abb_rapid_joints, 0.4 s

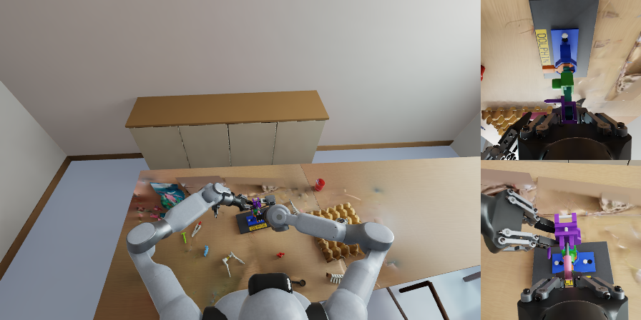R joints 20 49 -56 112 140 -25 67, 513 -49 186, 47 17 -87, 21 -97 -7, 11. L joints -24 -51 68 -80 119 -23 -39, 574 -23 179, 15 -70 -70, 98 21 0, 22. Camera -54 53 1290, 66 -1 -75, -4 -100 -2
T_ROB_R: MoveAbsJ [19.7,48.9,-56.4,112.5,139.7,-25.4,66.5], vmax, fine, tool0;
T_ROB_R: g_MoveTo 11.5;
T_ROB_L: MoveAbsJ [-23.6,-51.3,67.9,-80.0,118.7,-23.3,-39.3], vmax, fine, tool0;
T_ROB_L: g_MoveTo 22.3;

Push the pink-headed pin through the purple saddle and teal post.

T_ROB_R: MoveAbsJ [21.4,49.9,-58.1,110.5,139.8,-25.5,65.1], vmax, fine, tool0;
T_ROB_R: g_MoveTo 0.0;
T_ROB_L: g_MoveTo 0.4;
